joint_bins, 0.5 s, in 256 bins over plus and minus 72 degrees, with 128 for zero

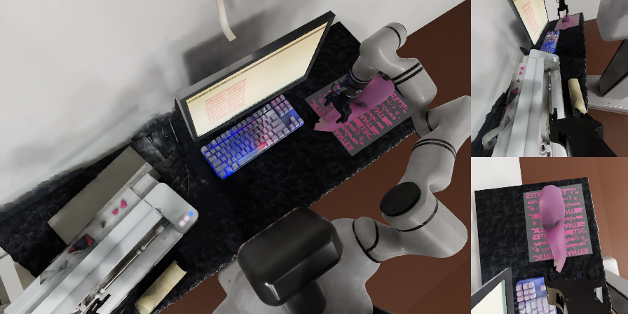R joints 24 66 -86 -77 -112 -106 280, 295 -440 113, 0 1 -100, -99 12 0, 63. L joints 35 -65 63 98 68 85 -75, 175 382 150, 36 -46 -81, -93 -23 -29, 51. Camera 127 49 934, 25 -17 -95, -55 -83 0

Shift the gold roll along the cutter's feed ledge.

128 128 128 128 128 128 128 255 146 101 140 144 150 117 144 208
